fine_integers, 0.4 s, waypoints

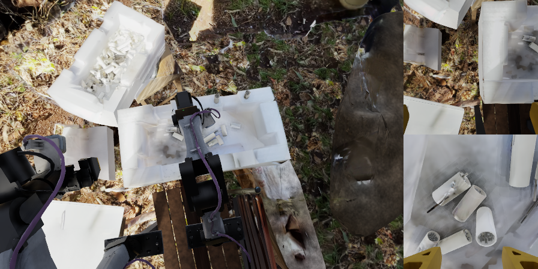R 391 -119 82, 5 1 -100, -93 -37 -5, 44. L 275 194 385, 47 0 -88, 0 -100 0, 93. Camera 167 -130 973, 23 -3 -97, -16 -99 0
39076,-11866,8177,-25779,17379,-563,4421,27494,19356,38544,-30477,4,-7621,9300

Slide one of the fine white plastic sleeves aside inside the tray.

37894,-11974,8063,-26029,17628,74,4486,27486,19338,38557,-30482,8,-7629,9300
